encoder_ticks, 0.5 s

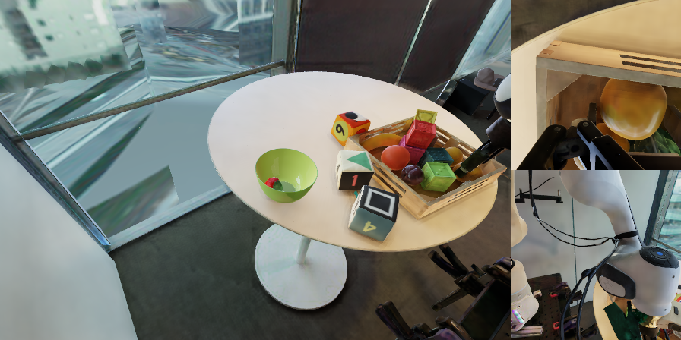R joints -27 16 -9 -144 24 164 -54, 392 -301 41, 14 -1 -99, 3 100 -1, 67. Camera 321 435 509, 58 -39 -71, -56 -83 1
1743,2233,1943,415,2316,3916,1428,67

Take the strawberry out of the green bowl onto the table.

1813,2034,1904,395,2121,3742,1579,58
